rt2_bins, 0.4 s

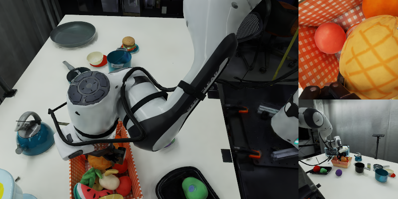R 649 220 82, 13 -11 -98, -98 13 -15, 75. Camera 481 507 668, 6 -68 -74, -100 -9 0

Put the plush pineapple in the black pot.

0 129 118 204 137 123 122 152
